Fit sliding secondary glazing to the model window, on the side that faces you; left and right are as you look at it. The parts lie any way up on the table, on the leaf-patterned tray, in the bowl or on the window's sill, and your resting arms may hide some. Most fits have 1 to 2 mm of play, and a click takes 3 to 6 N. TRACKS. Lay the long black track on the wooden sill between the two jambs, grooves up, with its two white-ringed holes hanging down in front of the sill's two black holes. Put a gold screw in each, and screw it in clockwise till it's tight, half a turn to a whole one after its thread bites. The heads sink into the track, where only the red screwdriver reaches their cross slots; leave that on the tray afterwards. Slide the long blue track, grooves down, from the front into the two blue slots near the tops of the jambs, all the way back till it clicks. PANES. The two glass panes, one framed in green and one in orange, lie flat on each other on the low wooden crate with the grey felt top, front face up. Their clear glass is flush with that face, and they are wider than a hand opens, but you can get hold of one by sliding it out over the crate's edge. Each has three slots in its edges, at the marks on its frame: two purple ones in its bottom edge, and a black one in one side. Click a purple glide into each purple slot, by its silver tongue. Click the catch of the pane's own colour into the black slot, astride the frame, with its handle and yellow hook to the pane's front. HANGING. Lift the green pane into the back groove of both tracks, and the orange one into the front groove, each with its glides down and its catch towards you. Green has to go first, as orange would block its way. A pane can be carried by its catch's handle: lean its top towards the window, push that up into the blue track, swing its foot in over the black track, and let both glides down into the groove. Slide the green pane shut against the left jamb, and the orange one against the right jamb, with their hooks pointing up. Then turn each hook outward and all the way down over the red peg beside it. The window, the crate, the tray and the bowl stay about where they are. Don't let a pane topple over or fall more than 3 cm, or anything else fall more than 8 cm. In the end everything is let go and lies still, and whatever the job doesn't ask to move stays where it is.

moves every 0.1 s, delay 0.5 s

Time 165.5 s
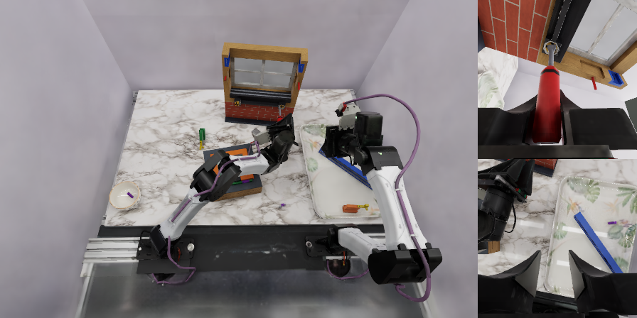C560 R580681368484566573598501521042 L553700415509508599466407511019

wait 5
L503500498
L505500496
L506499496
L505498498
L504499498
L504499499
L503499500
L503498500
L503499500
L503498500
L502498500
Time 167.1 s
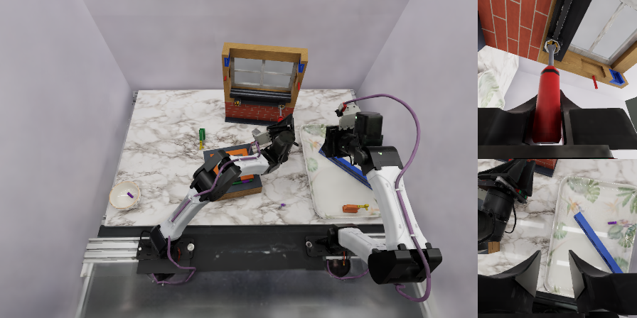C560 R580681368484566573598501521042 L553700414510508599466407511019

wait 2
L499503501
L499502501
L499502501
L500503501
